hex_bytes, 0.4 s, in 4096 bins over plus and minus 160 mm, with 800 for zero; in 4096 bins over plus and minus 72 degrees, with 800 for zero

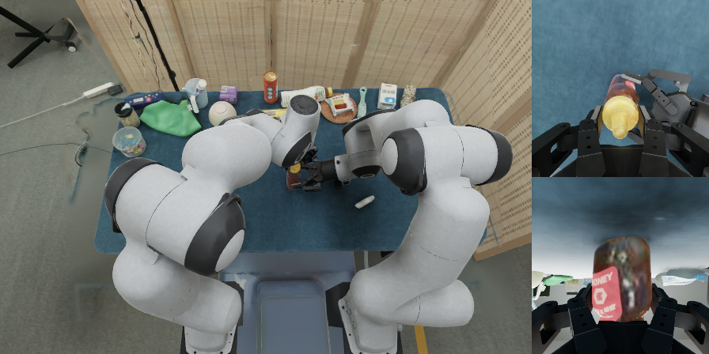R 84 1029 473, -92 38 -2, 1 -1 -100, 58. L 78 930 473, -1 100 1, 95 0 31, 38. Camera 1088, -2 91 42, 100 2 0

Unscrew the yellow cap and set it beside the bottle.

7FE7FD7FF800800800C8A8017F96508047F5807FFF
